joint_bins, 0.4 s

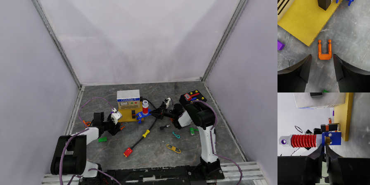R joints 16 130 48 76 -50 88, 383 -39 82, 41 91 -5, -7 -2 -100, 6. L joints -2 85 31 2 36 38, 310 211 36, 49 -61 -62, -79 -61 -3, 57. Camera -123 67 893, 65 -2 -76, -5 -100 -2

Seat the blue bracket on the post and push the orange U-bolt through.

141 120 103 147 179 126 0 126 133 126 137 127 126 169
